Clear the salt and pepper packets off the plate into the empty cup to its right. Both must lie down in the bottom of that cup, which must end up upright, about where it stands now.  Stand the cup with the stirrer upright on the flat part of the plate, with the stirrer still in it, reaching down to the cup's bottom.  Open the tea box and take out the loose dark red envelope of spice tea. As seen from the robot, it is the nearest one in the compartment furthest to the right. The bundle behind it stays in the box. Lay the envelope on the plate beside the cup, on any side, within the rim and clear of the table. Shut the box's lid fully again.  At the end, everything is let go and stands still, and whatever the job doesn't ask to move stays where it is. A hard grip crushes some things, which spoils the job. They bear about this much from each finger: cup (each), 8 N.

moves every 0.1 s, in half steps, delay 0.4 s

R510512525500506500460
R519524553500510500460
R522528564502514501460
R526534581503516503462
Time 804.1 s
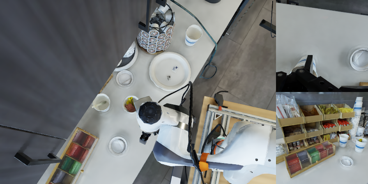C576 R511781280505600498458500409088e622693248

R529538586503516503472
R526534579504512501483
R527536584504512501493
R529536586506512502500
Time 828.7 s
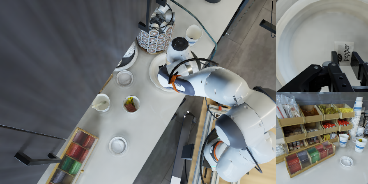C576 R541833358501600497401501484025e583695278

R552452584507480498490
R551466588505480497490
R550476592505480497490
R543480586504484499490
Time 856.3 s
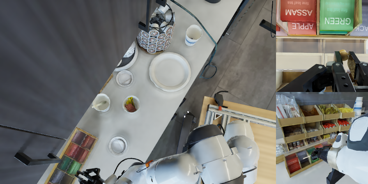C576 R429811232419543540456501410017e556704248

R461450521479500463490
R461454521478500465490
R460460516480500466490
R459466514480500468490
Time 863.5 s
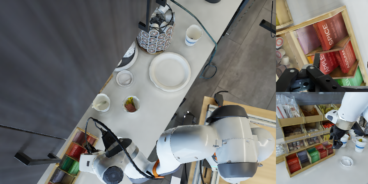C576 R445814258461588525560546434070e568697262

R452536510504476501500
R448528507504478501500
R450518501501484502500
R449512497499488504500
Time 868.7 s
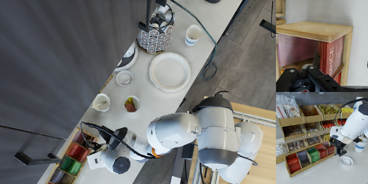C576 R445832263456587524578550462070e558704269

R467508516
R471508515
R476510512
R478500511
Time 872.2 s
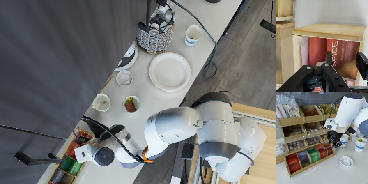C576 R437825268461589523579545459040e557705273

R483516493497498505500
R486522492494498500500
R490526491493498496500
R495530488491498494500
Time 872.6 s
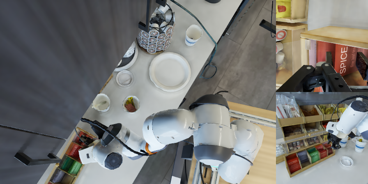C576 R435827270454584528575554461040e555706271

R499526489493498494500
R503520488495498497500
R508510486492498492500
R512502485490498485500
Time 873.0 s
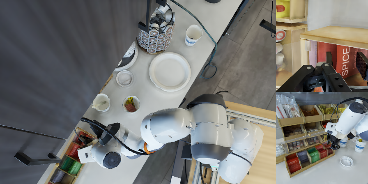C576 R434829270454585527575553460040e553708272

R519496484487498478500
R521492485486498476500
R523490485484496473500
R522490487484496473500
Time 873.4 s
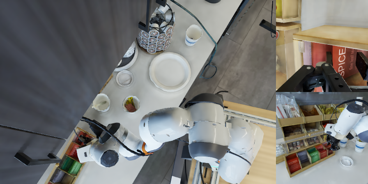C576 R434831269458587524577549458040e552709273

R520492489484498473500
R516496488486498476500
R511500489487498480500
R511502489486498482500
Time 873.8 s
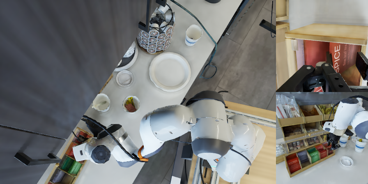C576 R437830267470594517582535455040e554708275

R511504489487500480500
R511504490488500482500
R504504493493500488500
R499504496495500495500
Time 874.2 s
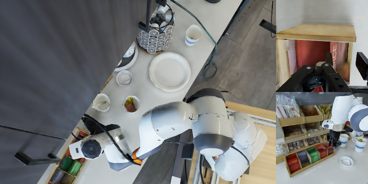C576 R441828266483598510587519454040e555709278

R499506498
R498504499
R500504500
hold
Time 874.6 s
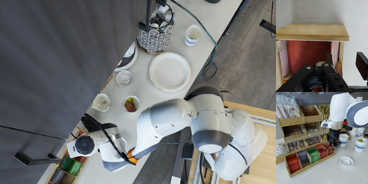C576 R442828265490599506588511453040e554710280

hold
hold
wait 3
R500500500500500500460
R500500500500500500460
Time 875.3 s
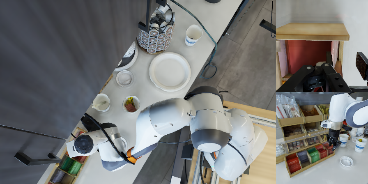C576 R442828264491599505588510453040e553711280

R500500500500500500463
R500500500500500500474
R500500500500500500484
R500500500500500500494
hold
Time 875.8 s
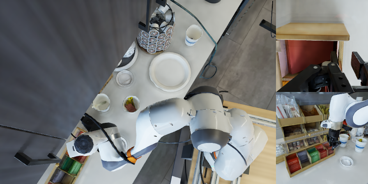C576 R442828264491599505588510453016e553711280

hold
hold
hold
hold
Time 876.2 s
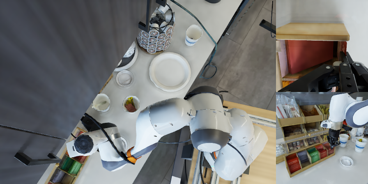C576 R442828264491599505588510453001e553710280

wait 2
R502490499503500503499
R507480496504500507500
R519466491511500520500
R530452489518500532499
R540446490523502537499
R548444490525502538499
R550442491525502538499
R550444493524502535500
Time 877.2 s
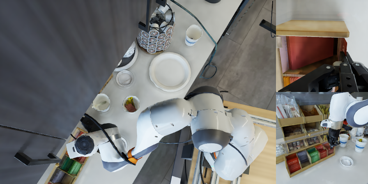C576 R442827263488599505588513454001e555709279

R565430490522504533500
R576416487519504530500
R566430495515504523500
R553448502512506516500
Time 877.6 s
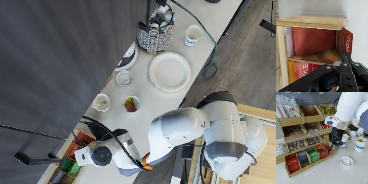C576 R445819259470594514584533457000e565700270

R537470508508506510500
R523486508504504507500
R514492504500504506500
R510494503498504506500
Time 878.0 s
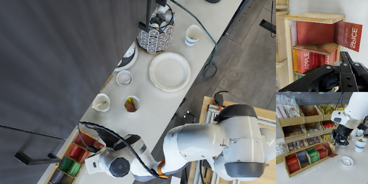C576 R451811257462590519581543459000e574695261

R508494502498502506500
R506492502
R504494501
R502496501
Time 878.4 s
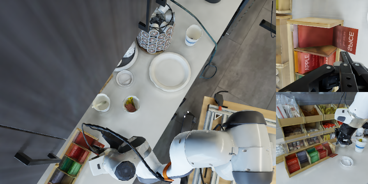C576 R454809258460589522579545459000e578693256

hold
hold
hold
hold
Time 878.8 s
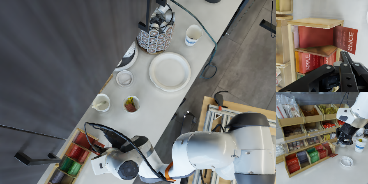C576 R455809258459588522578547459000e580693255

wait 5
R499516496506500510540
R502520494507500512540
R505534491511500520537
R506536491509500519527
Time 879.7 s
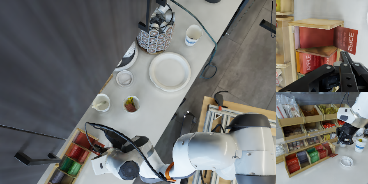C576 R455808258459588522578547459000e580693255

R507542489511500522517
R503534490507500519507
R503540488512500526500
R503546490518500534500
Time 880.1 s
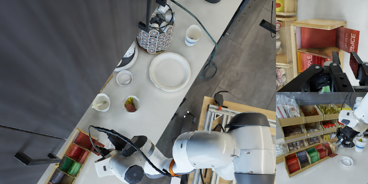C576 R456811257452583527574555461032e579693256

R503556490522502541500
R501560488523502545500
R496558482521500547500
R484556483519498544500
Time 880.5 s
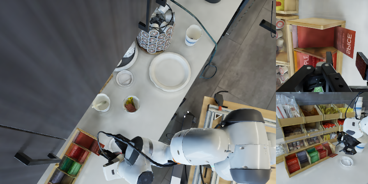C576 R458818256443576531567565465039e575694258

R473554486516498541500
R468538489510498532500
R458530495505496520500
R451520504503496513500
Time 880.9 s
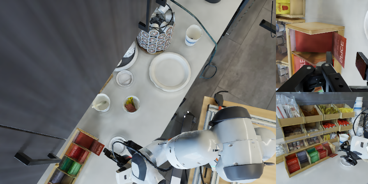C576 R461827256431561540554579472039e569697261

R446510508501496511500
R451502506499498510500
R454500500499496510500
R457500499501496511500
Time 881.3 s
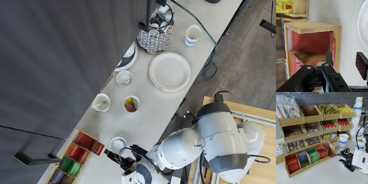C576 R459835256425550544544587477039e559702265

R459500499502496509500
R459502499502496509500
R459502499502496509500
R458502501502496509500
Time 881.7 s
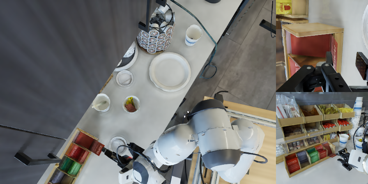C576 R456836258425549544544587477039e556704267

R463500498502496507500
R468496496502496507500
R470494494502494507500
R473492493504494507500
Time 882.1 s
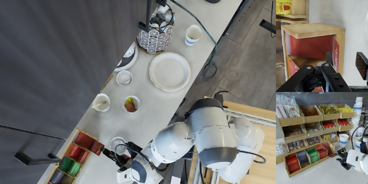C576 R454837259425549544543587476039e555706269

R475492493504494507500
R475492493504494507500
R479494494502496507500
R486496496
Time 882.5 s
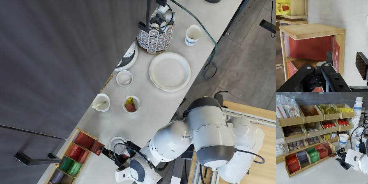C576 R453838259425549544543587476039e553707270

R492498498
hold
hold
hold
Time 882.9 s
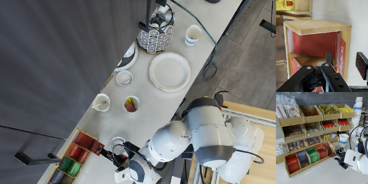C576 R450837258423547543541588478039e553708270

hold
R502498501500500500461
R502498501500500500461
R502498501500500500463
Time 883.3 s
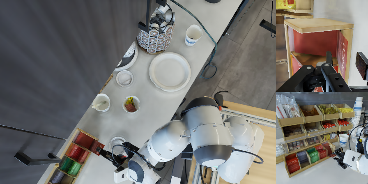C576 R449837258422546543541589478039e552708270

R502498501500500500474
R502498501500500500484
R502498501500500500495
hold
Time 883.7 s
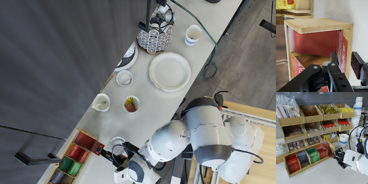C576 R449837258422546543540589478016e552708270

hold
hold
hold
hold
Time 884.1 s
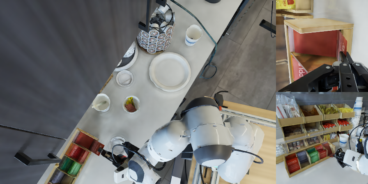C576 R449837258422546543540589478001e552708270

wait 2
R509494498
R514490495
R526484488
R533478484
R545466477
R555458473
R552440475
R545424479
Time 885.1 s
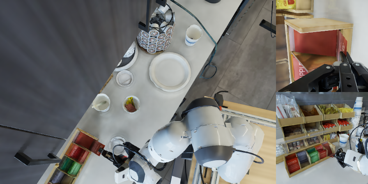C576 R450836258422546542540589478001e553707269

R523404492496500491499
R505392503492498483499
R501414513494498484498
R500442515499500489498
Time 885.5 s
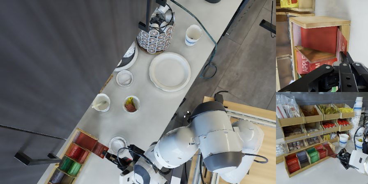C576 R456831254421546542540589478001e561702264

R503474511500500492498
R507500504500502492498
R507510504501502490498
R507510506501502490498
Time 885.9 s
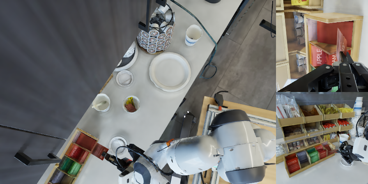C576 R456817254423550539544587475002e572695257

R503506503502500492498
hold
R497500497
R495498495
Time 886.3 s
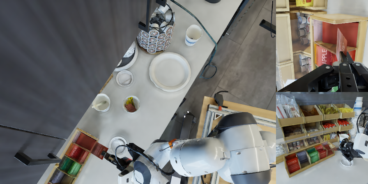C576 R457817254424552540545586475002e574694256

R495498497
R495498497
hold
hold
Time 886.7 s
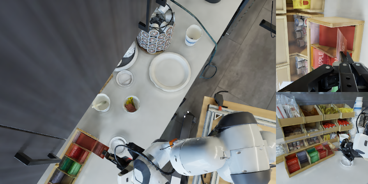C576 R457817255425553540547585476002e574694256

hold
hold
hold
R527478515498512499498
